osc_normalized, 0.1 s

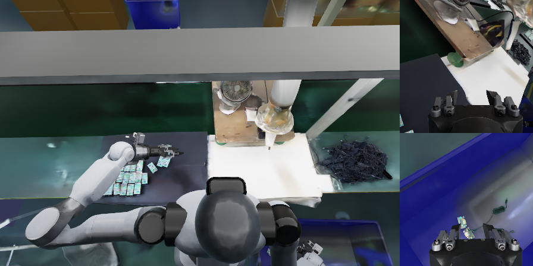R -130 -592 421, 16 -28 -95, -62 -78 13, 43. L 360 163 943, 22 -81 -55, -61 -55 57, 56. Camera -37 57 1927, 45 0 -89, -2 -100 -1

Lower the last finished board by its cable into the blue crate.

[-0.011, 0.008, 0.136, 0.001, 0.006, 0.007, 0.03, 0.000, 0.000, 0.000, 0.000, 0.000, 0.000, -0.25]
